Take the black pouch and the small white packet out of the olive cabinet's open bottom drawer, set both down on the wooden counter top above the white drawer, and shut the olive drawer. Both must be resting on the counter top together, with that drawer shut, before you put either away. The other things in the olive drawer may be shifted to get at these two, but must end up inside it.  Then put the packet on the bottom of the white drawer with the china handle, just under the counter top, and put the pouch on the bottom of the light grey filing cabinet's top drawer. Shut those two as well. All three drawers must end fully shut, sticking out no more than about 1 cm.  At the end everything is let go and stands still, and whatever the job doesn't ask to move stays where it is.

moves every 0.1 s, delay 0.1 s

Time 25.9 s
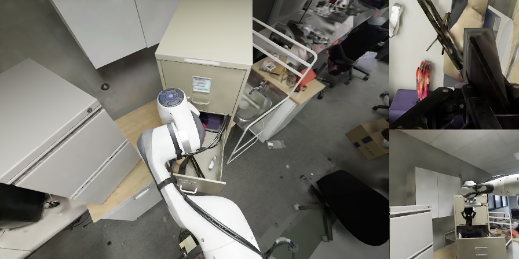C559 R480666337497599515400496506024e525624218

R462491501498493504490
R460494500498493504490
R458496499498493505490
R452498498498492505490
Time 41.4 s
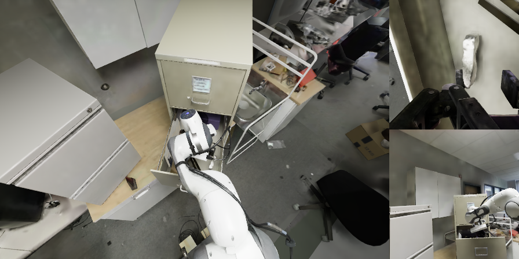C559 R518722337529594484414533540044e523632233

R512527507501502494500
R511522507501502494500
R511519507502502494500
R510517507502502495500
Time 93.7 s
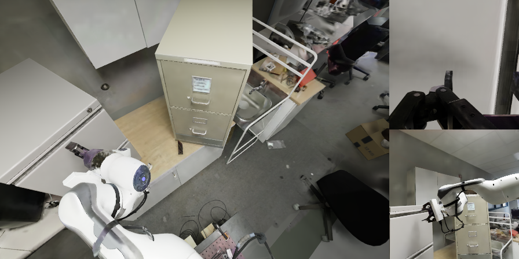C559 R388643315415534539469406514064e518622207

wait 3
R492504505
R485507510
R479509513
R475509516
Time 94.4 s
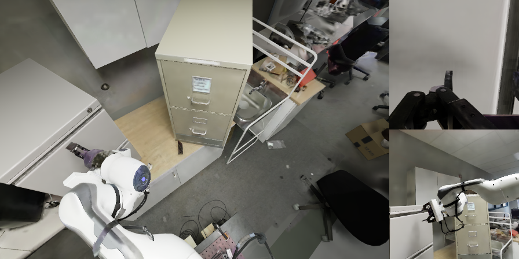C559 R387644315415535539468406514064e517623208

R476505516
R477501517
R478498517
R481496515
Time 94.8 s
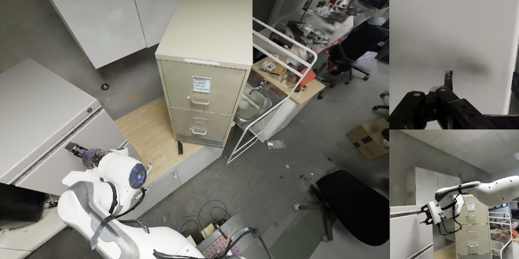C559 R383647318415535539467406514064e515624211

R482497514
R482498513
R484499512
R483499513
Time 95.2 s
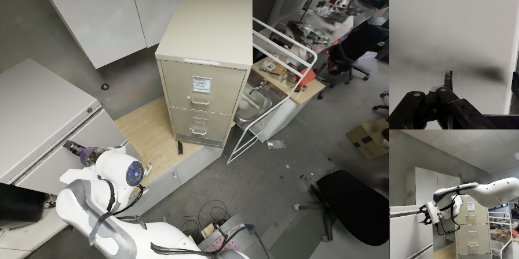C559 R381647319415535539468406514064e514625214

R483500513
R484499513
R486499512
R488498511
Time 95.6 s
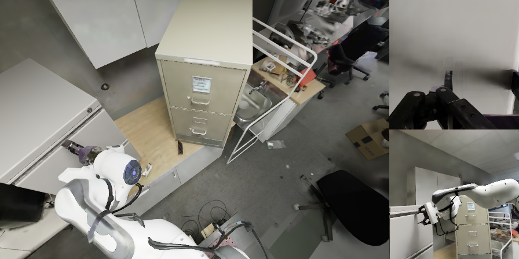C559 R379647320415535539468406513064e512626215

R489498510
R490499510
R490499510
R491500508
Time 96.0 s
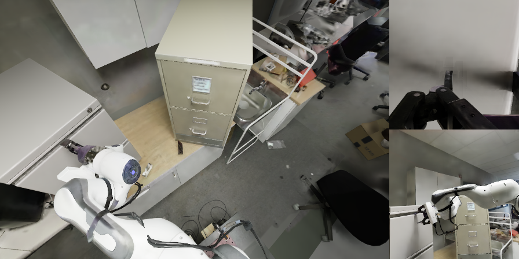C559 R378647321415535539468406514064e512627216

R494500506
R497500503
R498500502
R498500502
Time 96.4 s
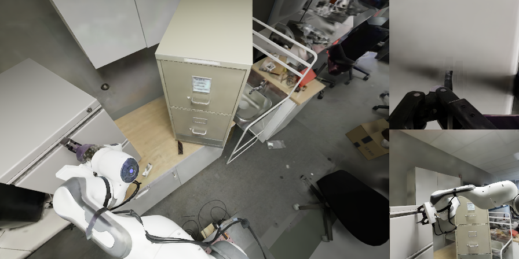C559 R377647322415534539469406514064e511627217

R499507501
R500514500
R500524500
R500534500
R501544499
R502554499499498497500
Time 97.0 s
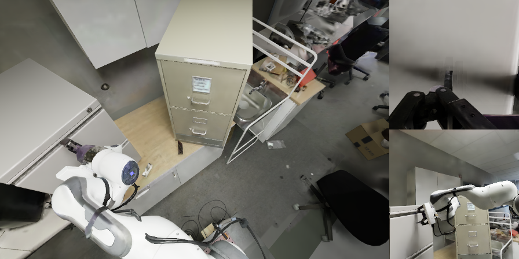C559 R376647322414530541473405513064e510628218

R502553499498497496500
R503553499498497495500
R508553495497498494500
R513553492497498493500
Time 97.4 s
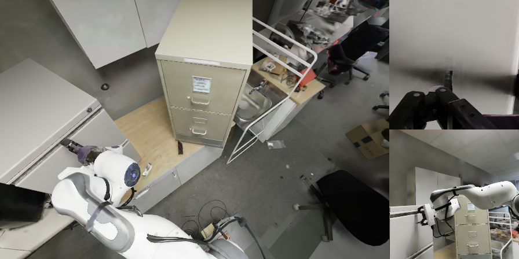C559 R376647322413528541475404512064e510628218

R523553486497498493500
R532553479497498493500
R545553472497498492500
R543553473497498491500
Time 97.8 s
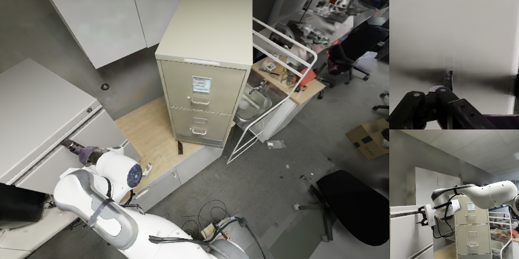C559 R378647321413526541477403512064e512627216

R550553468497498490500
R543553473497499490500
R544553472497499490500
R549553469497499491500
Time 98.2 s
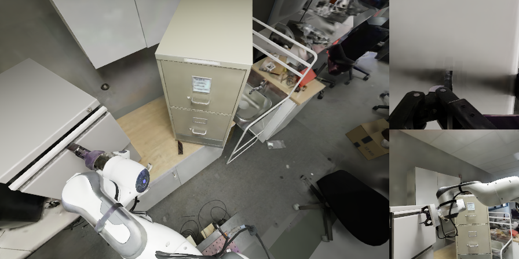C559 R385647316413527541476404512064e516624210

R543553472497498491500
R550553468497498491500
R543553473497498491500
R544553472498499491500
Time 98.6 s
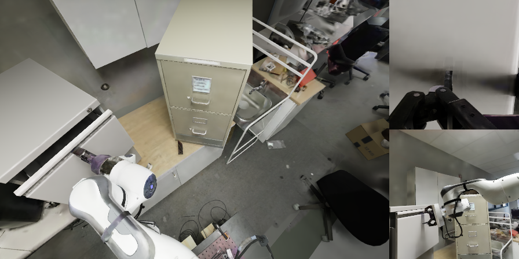C559 R392647311413527540476404512064e520621202

R550553468498499491500
R544553472498499492500
R550553467497499492500
R543553472497499492500
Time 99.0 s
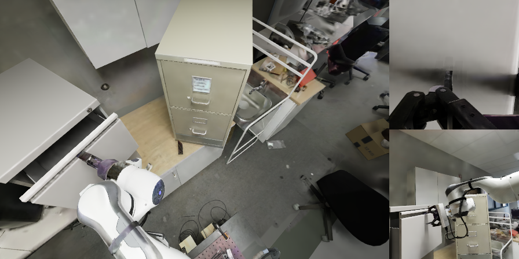C559 R398647308413527541476404512064e523620196

R544553471498499492500
R549553468498499492500
R543553472498499492500
R550553468498499492500
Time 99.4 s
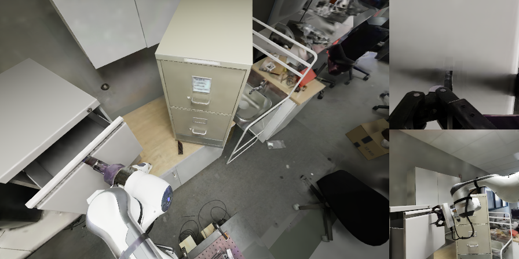C559 R404647303413527541476404512064e527619188

R542553473497499492500
R543553472497499492500
R548553468497499493500
R542553472497499493500
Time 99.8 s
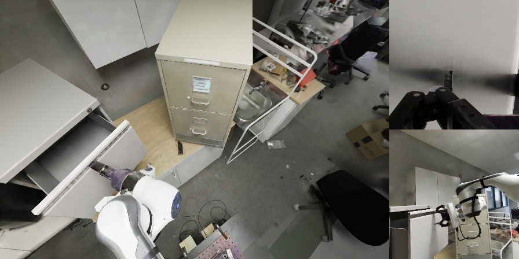C559 R411647299413528540475404511064e531620180

R549553468496499493500
R541553472496500493500
R542553472496500493500
R545553470496500493500
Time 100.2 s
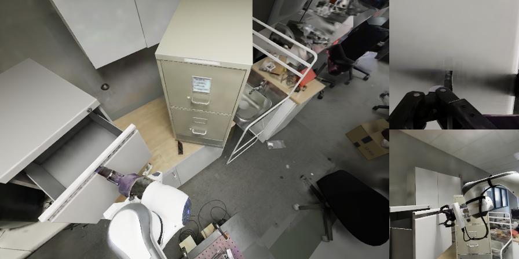C559 R418647294413527540475404511064e534621173

R539554474496500493500
R543554472496500492500
R543554472496500492500
R544554471496499492500
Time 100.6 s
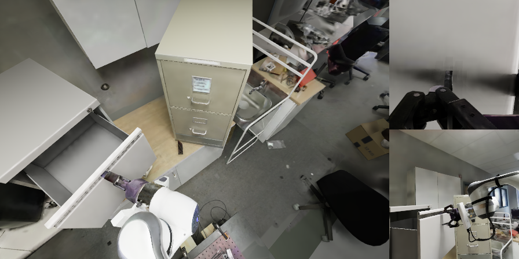C559 R424647290413527540475404511064e538623166

R543554472496499492500
R541554473496499492500
R538554475496500492500
R535554477496500492500
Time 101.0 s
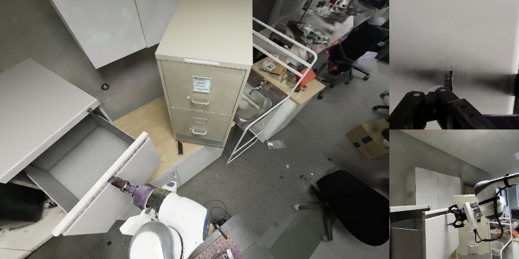C559 R430647286413527540475404511064e542625160

R529551481496500493500
R523548484496499493500
R518536488496499493500
R514523490496499493500
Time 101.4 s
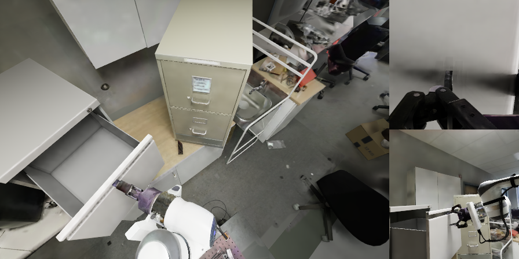C559 R434647284413529540474404512064e544627156

R512510492497499493500
R510498493497499494500
R509498493498499496500
R508498494
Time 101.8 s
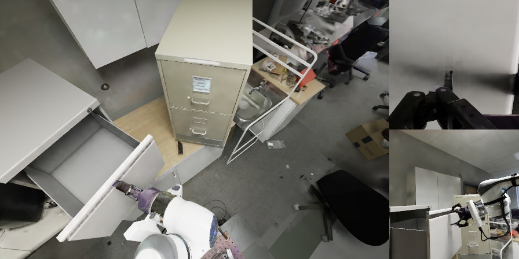C559 R434646283414534539469406514064e544627156

R508501495
R507501495
R507501495
R507501495
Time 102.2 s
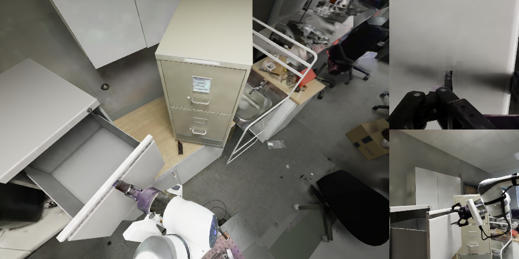C559 R435646283414534539469406514064e544628155

R507502496
R505502496
R504503496
R501504496
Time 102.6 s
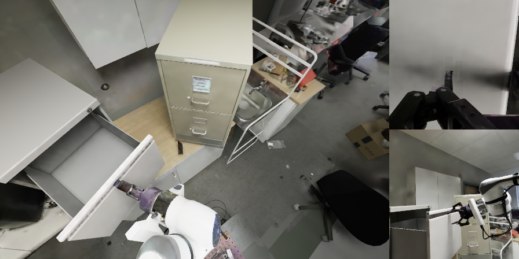C559 R436645282414534539469406514064e543628154

R500505497
R499505499
R500503501
R500501502
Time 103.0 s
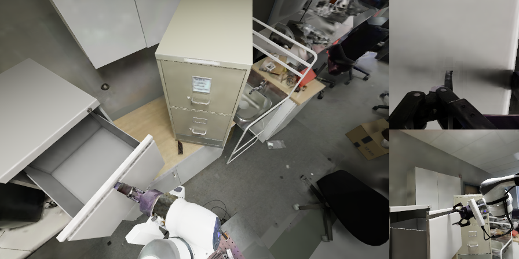C559 R436646281415535539468406514064e544629152

R499499502
R499499501
R499499501
R499499501
R499499501
R499499501
R499499501
R499499501
R499499501
R499499501
R499499501
R511495493
R523491486
R523491485
R534498487499501496500
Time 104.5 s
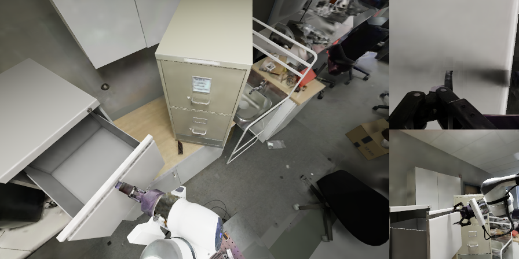C559 R439644281414533539470406514064e544630150

R543506490498503491500
R539509493498503491500
R539514503498504489500
R537519512497504486500
